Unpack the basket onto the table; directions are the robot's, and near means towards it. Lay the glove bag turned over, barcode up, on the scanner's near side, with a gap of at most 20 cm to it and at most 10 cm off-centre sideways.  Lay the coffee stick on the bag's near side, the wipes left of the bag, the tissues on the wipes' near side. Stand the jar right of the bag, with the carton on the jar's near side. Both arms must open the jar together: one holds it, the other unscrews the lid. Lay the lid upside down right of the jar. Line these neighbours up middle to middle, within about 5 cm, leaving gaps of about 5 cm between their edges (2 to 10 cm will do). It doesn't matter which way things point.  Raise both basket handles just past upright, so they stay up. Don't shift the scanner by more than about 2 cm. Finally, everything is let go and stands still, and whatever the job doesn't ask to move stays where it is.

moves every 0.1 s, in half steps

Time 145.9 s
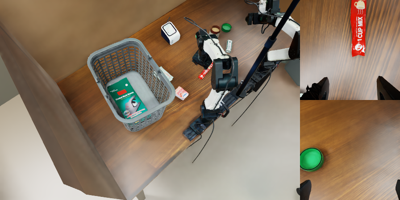C562 R653762530489567574599500516100 L565771444511598515579501439050

R420502483497474503500 L430408490519476511495
R438502484497480503500 L442418498519482511500
R439502482496482505500 L443422494518482513495
R430502480496480505500 L438422487517482511495
R417502477493474505500 L428412483518478513495
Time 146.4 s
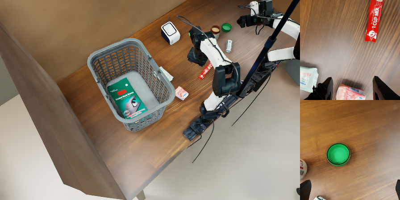C562 R639762527476567570595501532100 L556761441507598521586505449042

R438502484495482503500 L441422489518484513495
R439496485496482505500 L441424487517486514495
R429490485498480506500 L437424478515484513495
R416488482499476507500 L430414475517482514495
R434486489499482507500 L443424481517486514495
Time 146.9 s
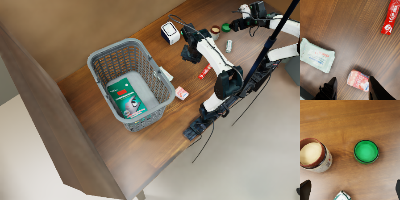C562 R624764521464570562587503549100 L544749437500596528592511463032

R434484489499482507500 L446426478517488514495
R424482485501480508500 L442426472515484513495
R412482478501476508500 L433416467517482514495
R432482484499482507500 L450426476515488513495
R433482483499482507500 L451428474517488511495
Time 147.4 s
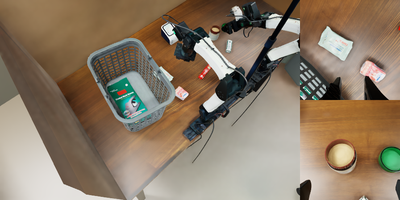C562 R612764517454570555579504561100 L533739433492594533595517475023

R426482477499478510500 L449428470517486511495
R412484468499474510500 L437420466518482513495
R431486476498480509500 L455434473514488512495
R431486473498480509500 L455438473512488510495
R425484468499478510500 L448442469511486509495
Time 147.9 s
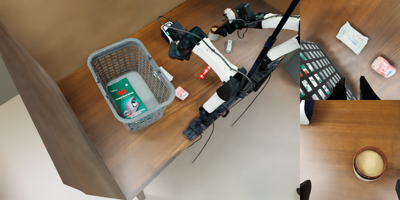C562 R599764511445569547569506572100 L522728427483591538597523488014

R414486459499474510500 L436436464514482512495
R433486467498480509500 L452448473511488509495
R435488466498480509500 L452452470511488509495
R429486461499478510500 L445450466512486507495
R418488452499474510500 L435446459512482507500
